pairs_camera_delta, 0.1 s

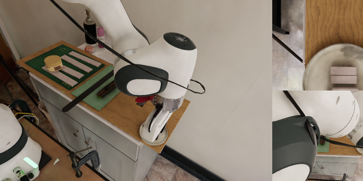R 75 140 583, -8 72 69, 55 -55 63, 28. Camera 533, 7 -71 -70

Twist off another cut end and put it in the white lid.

position x=-2 y=-2 z=-2 rotation rx=+0.4 ry=+0.1 rz=+0.0 grip=+13
